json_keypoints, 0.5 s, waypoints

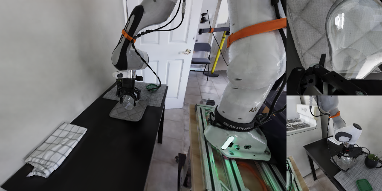R 494 -95 48, 1 29 -96, -100 3 0, 84. Camera 212 417 479, 28 -80 -54, -95 -30 -4
{"arm": {"points": [492.9, -130.3, 162.6, 545.9, -96.6, 47.9, 442.3, -93.3, 47.9]}}

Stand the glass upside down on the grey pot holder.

{"arm": {"points": [490.7, -129.5, 161.8, 543.5, -96.4, 46.9, 440.0, -92.9, 47.0]}}
